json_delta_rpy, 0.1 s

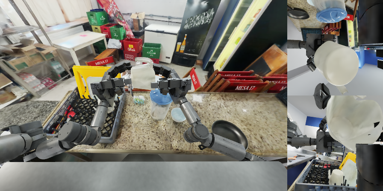R 409 -46 438, -19 98 6, -81 -19 56, 107, tips -102 -14 161, -179 -143 139, -149 -159 147, -51 -80 42, -35 -101 42. L 422 71 444, -1 -98 18, 87 -10 -49, 141, tips -105 17 159, -185 169 131, -163 193 133, -47 84 40, -28 103 41. Base. Camera 35 1 744, 68 -1 -73, 0 -100 1

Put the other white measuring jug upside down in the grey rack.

{"right": {"grip": 0.60}, "left": {"position": {"x": 0.5, "y": -5.0, "z": 0.3}, "grip": 0.83}}
